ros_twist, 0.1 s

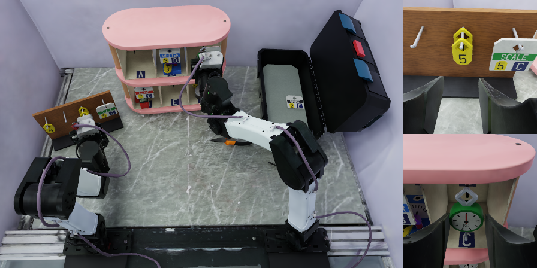R 499 -20 303, 98 7 21, 7 -100 2, 40. L 352 367 123, 91 40 -3, 40 -92 0, 41. Camera -185 13 961, 52 -3 -85, -2 -100 2

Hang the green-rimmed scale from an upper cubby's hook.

right_twist: {linear: {x: 0.039, y: 0.003, z: -0.018}, angular: {x: 0.00, y: 0.00, z: 0.00}}
right_gripper: {position: 0.000}
left_twist: {linear: {x: 0.000, y: 0.000, z: 0.000}, angular: {x: 0.00, y: 0.00, z: 0.00}}
left_gripper: {position: 0.042}
